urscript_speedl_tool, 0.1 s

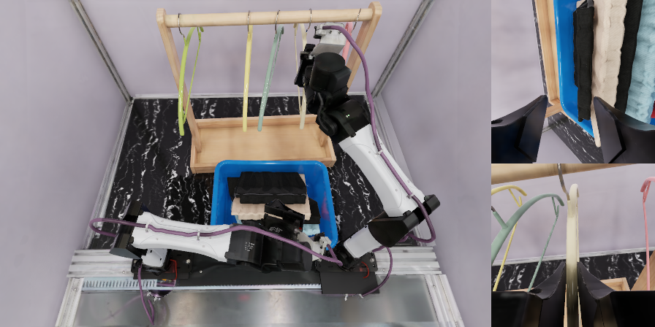R 154 477 585, 0 3 100, 100 10 -1, 11. L 83 700 249, 45 55 70, -2 79 -61, 55. Camera 957, -1 87 50, 100 1 0

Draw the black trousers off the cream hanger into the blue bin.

speedl(in_tool([0.000, 0.000, 0.000, 0.00, 0.00, 0.00]), a=5) # right
rq_move(255) # right
speedl(in_tool([0.021, -0.025, -0.050, 0.10, -0.03, 0.05]), a=5) # left
rq_move(97) # left
